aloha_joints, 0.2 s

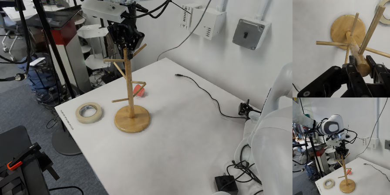R joints 10 10 -4 -111 1 121 -9, 591 64 327, 0 0 -100, -26 96 0, 24. Camera 297 -410 631, 46 58 -67, 78 -62 0
[0.180, 0.168, -0.078, -1.944, 0.018, 2.113, -0.162, 0.27]

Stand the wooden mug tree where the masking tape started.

[0.178, 0.162, -0.079, -1.926, 0.022, 2.088, -0.170, 0.00]
